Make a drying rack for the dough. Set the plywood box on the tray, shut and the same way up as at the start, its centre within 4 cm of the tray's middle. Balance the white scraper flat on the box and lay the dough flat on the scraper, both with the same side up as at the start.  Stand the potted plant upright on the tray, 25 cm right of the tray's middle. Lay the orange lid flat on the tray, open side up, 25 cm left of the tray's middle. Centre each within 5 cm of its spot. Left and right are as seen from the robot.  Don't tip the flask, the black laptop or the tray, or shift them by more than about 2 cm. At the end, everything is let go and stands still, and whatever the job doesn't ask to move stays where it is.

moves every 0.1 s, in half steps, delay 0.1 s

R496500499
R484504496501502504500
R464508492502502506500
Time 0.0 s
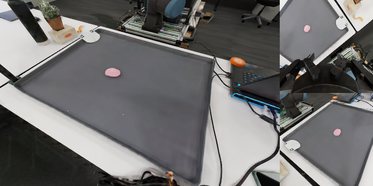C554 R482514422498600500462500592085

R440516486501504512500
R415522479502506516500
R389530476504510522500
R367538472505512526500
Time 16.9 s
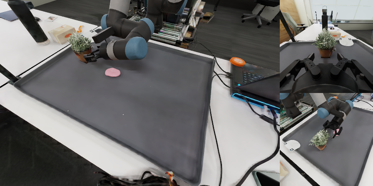C554 R438581376420538547551500586085

hold
R497460497494500500500
R500372494478500502500
R505288496463498502500
R509266504459498503500
R509312508468498503500
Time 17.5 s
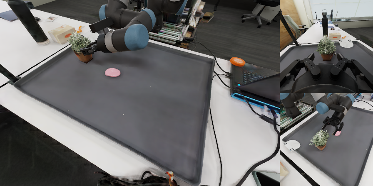C554 R439569375420541544550507586085

R505376511480498502500
R501434510490500501500
R498470509
R498488507
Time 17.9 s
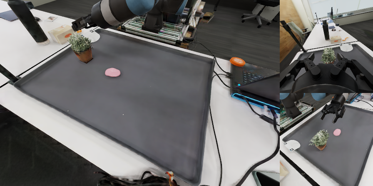C554 R440550375419544538549517585085

R495496506
R497500505
R497502503
R499504502
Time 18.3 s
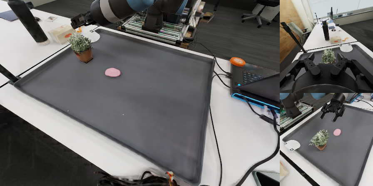C554 R440549376419544538549517585085

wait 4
R470500517498506492500
R406494562495520474500
R349484612488534460500
R336478626485538456500
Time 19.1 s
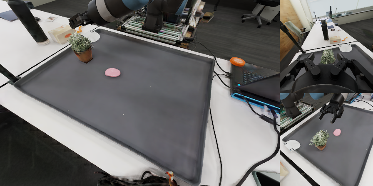C554 R435550379422548541553515583085

R370478604488530464500
R415480572491520477500
R453486540494510487500
R478488519496504495500
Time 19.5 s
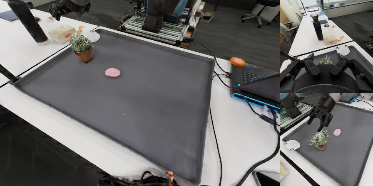C554 R420548391436560547565510575085

R490490507
R494492502
R498492499
R499494498
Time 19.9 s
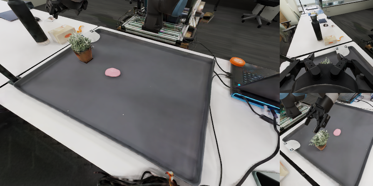C554 R417548393438562548567509574085

R499496498
hold
hold
hold
